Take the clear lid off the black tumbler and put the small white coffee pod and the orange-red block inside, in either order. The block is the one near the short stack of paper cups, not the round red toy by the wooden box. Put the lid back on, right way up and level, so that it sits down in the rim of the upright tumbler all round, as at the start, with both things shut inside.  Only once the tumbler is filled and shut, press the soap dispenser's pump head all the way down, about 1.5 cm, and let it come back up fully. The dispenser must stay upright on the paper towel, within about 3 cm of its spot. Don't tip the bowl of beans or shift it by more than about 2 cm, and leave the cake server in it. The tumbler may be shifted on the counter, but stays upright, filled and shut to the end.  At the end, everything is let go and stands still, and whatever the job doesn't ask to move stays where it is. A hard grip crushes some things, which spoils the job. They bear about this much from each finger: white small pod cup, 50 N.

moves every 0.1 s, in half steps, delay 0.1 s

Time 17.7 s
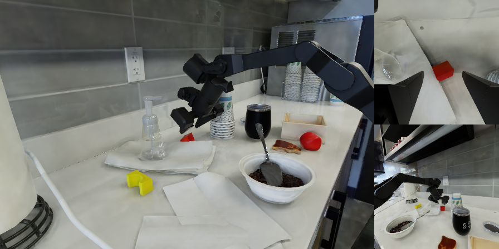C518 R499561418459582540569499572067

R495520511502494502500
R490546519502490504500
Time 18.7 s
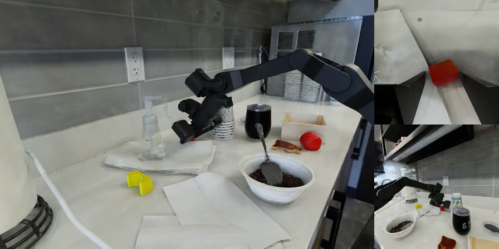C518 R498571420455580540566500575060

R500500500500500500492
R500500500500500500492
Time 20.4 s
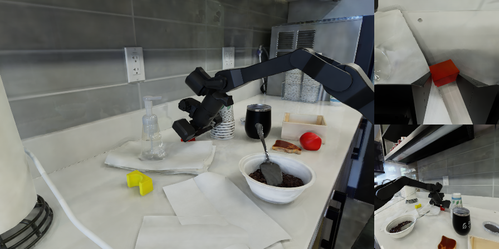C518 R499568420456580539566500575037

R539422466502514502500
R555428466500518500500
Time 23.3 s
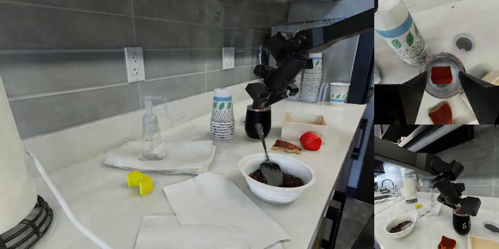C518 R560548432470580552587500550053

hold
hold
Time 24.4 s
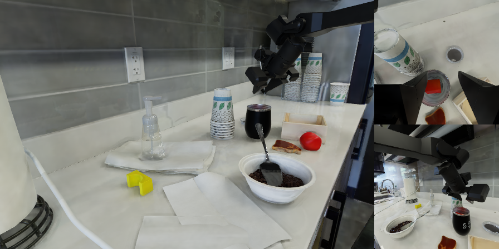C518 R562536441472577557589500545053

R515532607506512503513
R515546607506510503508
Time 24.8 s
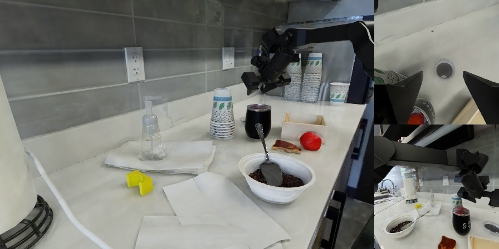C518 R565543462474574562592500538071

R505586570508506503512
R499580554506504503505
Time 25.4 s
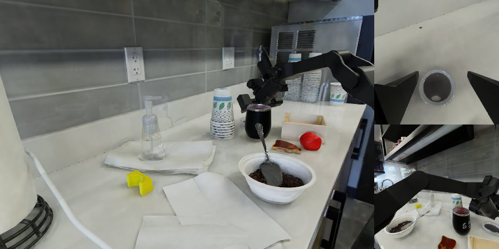C518 R565564476475570567594500535084

hold
hold
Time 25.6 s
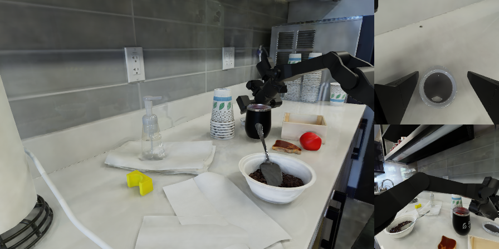C518 R565564476475570567594500535084

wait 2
R490524505498500498500
R483546510
R483552508496500498500
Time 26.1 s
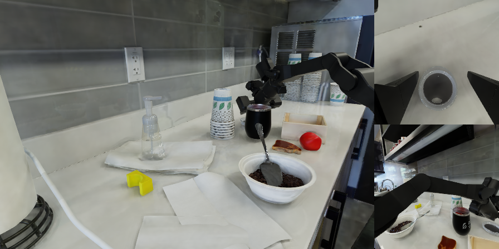C518 R564566477476570567594500535084

R490544503
R496520502
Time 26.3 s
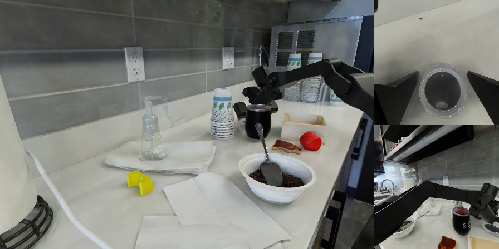C518 R562572477476572566594500535084

R502506502
R502502500500500500483
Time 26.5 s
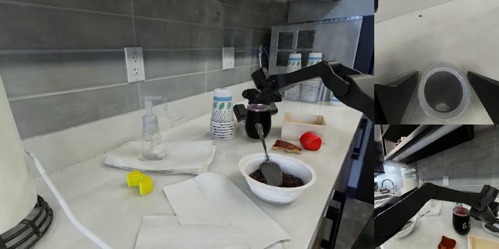C518 R562573477476572566594500535084

R500502500500500500483
R500500500500500500492
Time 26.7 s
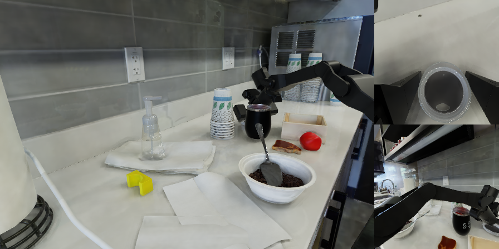C518 R562574477476572566594500535075

R500500500500500500494
R500498500500500500494
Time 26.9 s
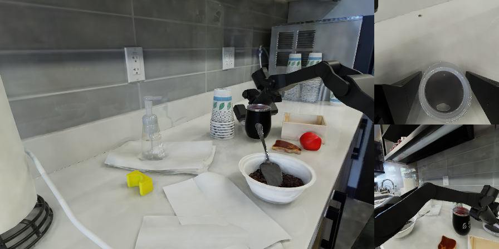C518 R562574477476572566594500535074

R500500500500500500494
R500502500500500500504
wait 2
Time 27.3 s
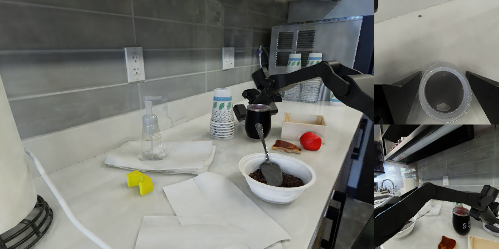C518 R562574477476571566594500535074

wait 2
R497476492
R494452482
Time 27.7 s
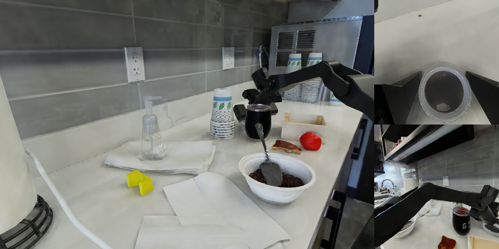C518 R562573477476572565594500535074

R498420478502508502500
R504402480506514503500
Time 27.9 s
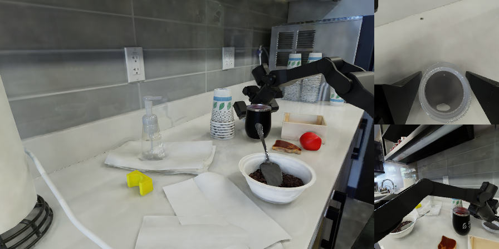C518 R562568475476572565594500534074

R511404471504516502500
R512410461502516500500
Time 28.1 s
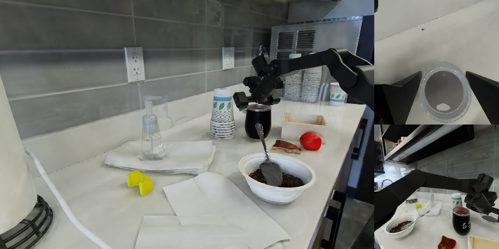C518 R562558473479570568596500529074

R508422439500516500500
R504430423498514500500
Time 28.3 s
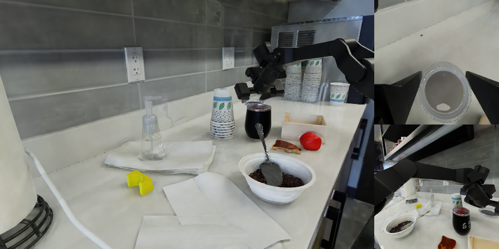C518 R564549469484570569597499524074

R497452412498512500500
R491468408498514500500
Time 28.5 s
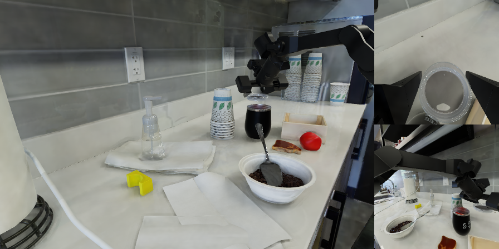C518 R564543461487571570598499519074

R483490407498514500500
R479502410498514500500
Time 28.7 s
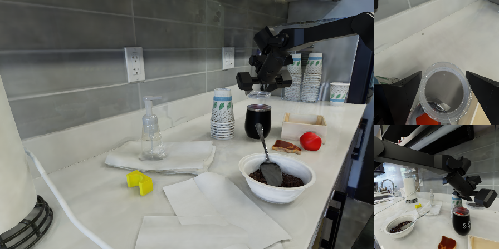C518 R562540451491571570599499514074

R483510429498512500500
R487508449500508500500
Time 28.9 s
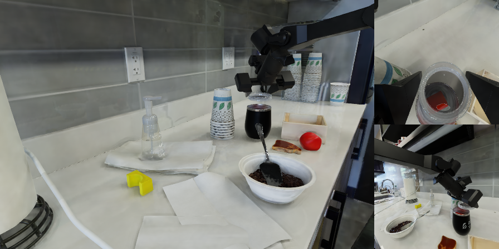C518 R560540443494571570599499510074

R496502476
R497500492
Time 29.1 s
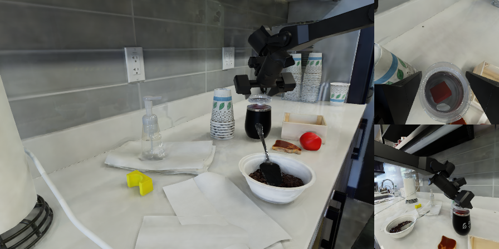C518 R559541439496571570600498507074

hold
hold
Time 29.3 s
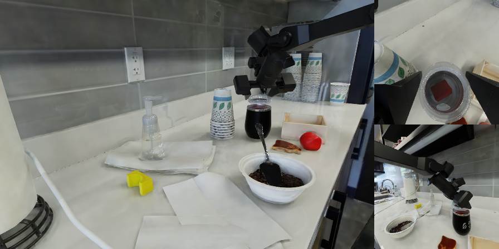C518 R559541438496571570600498507074

hold
R500518502
R500536504
R502540502
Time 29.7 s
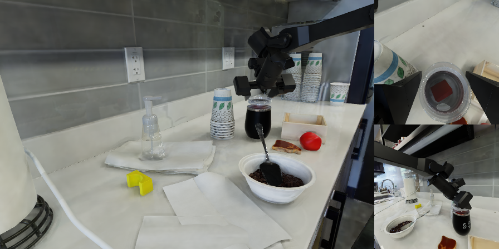C518 R559543438496571570600498507074

R500532500
R498514500
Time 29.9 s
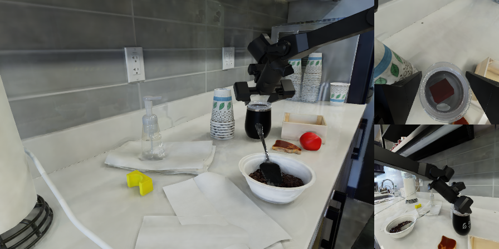C518 R559547438496571570600498507074

hold
hold
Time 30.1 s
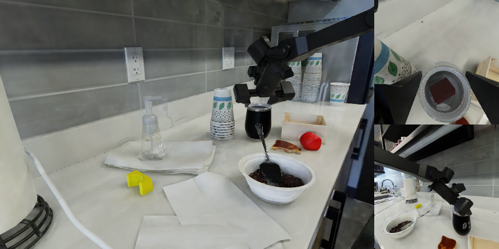C518 R559548438496571570600498507074

hold
R500500500500500500514
R500500500500500500510
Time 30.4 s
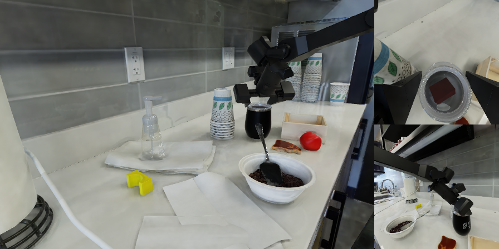C518 R559548438496571570600498507075

R502486496500500500506
R501472494
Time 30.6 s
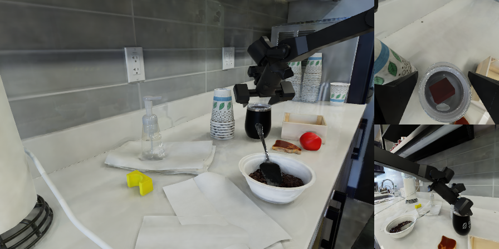C518 R559548438496571570600498507084

R502470482
R503474470
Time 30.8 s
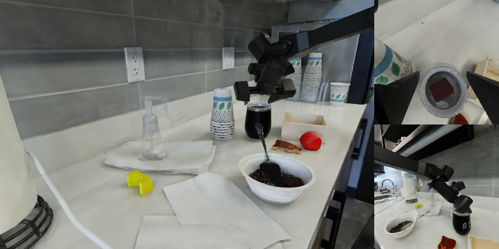C518 R559545437496571570600498507081

R501490474500500500460
R502500482500500500460
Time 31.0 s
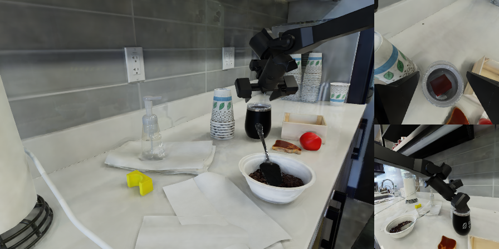C518 R559543434496571570600498508074

R501508492500500498460
R500510498500502500482
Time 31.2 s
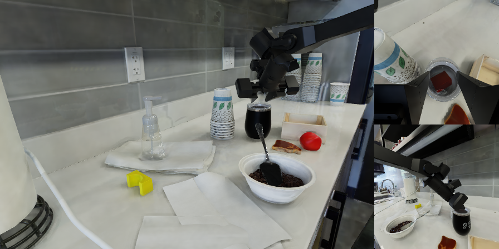C518 R560543433496571570600498508035

R500514500
R500518500
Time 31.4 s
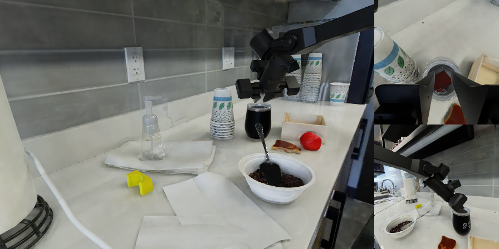C518 R560544433497571570600498507029

R502520500
R500520500
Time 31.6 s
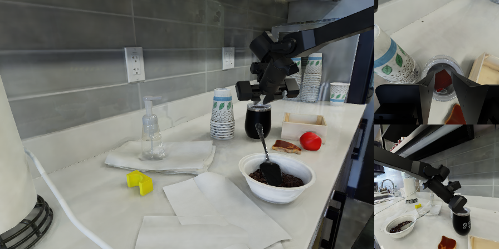C518 R560545433497571570600498507028

R500520500
R500518500
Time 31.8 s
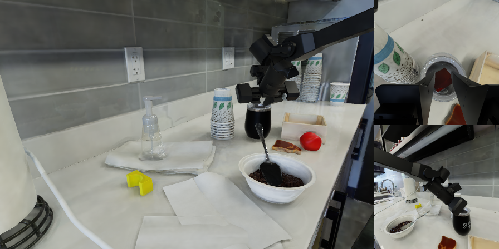C518 R560547433496571571600498507028

R500512498
R500510498
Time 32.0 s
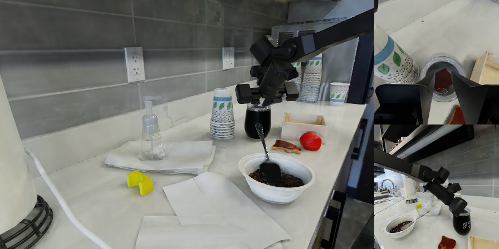C518 R560547433496570572600499507028

R500510498
R502510498
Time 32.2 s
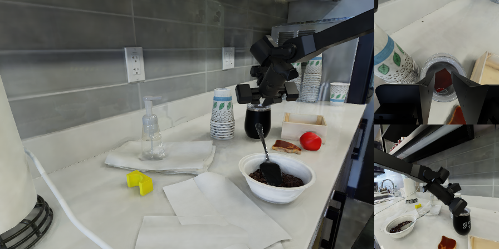C518 R560547433496570572600499507028

R502508498
R500510498
R500510498
R502508498
R502510498
R500510498
R497482492498498498500
R495454486498496498500
R474432480504486500500
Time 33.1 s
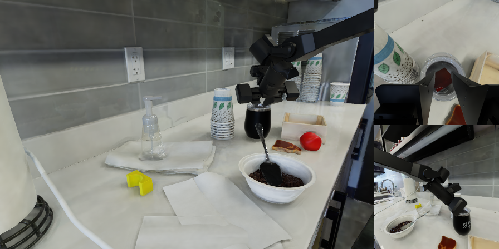C518 R560546432497571570600498507028

R453426475508476501500
R428424463510464503500
